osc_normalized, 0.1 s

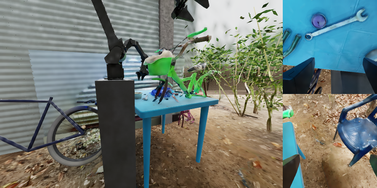R 340 -284 458, 74 -16 -65, -22 -98 -1, 86. L 289 382 165, -27 -10 -96, 28 -96 2, 61. Camera -13 -641 205, 29 94 -19, 96 -29 0

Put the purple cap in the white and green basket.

[0.000, 0.000, 0.000, 0.000, 0.000, 0.000, -1.00, 0.003, 0.023, -0.030, 0.006, 0.001, 0.022, -0.42]
